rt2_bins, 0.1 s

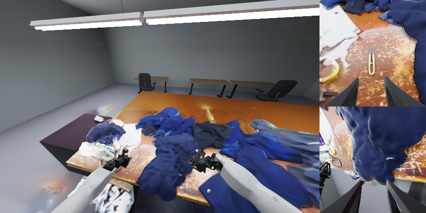R 511 -181 225, 31 53 -79, -39 -69 -61, 39. L 617 333 132, 72 -33 -62, -42 -91 -1, 41. Base. Camera 150 59 943, 86 0 -51, 0 -100 1

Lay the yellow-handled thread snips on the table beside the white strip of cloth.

1 128 128 128 128 128 128 142 128 128 128 128 128 128 136 128 128 128
